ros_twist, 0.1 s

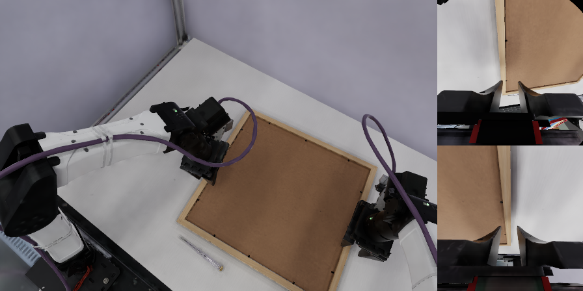R 397 -225 47, 9 0 -100, 5 -100 1, 40. L 331 165 77, 22 -18 -96, 12 -97 21, 40. Camera 137 -6 756, 37 26 -89, 57 -82 0

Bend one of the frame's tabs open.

right_twist: {linear: {x: -0.001, y: -0.001, z: 0.004}, angular: {x: 0.00, y: 0.00, z: 0.00}}
right_gripper: {position: 0.040}
left_twist: {linear: {x: -0.026, y: -0.012, z: -0.033}, angular: {x: 0.09, y: 0.10, z: -0.05}}
left_gripper: {position: 0.040}
